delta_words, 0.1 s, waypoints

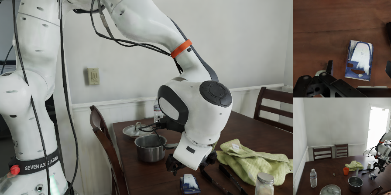R 117 377 557, -7 86 50, 99 -2 17, 88. Camera 483, -1 22 98, 100 4 0

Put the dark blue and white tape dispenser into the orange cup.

R right 8 down 10 near 20 tipnear 1 cw 7 tipleft 1
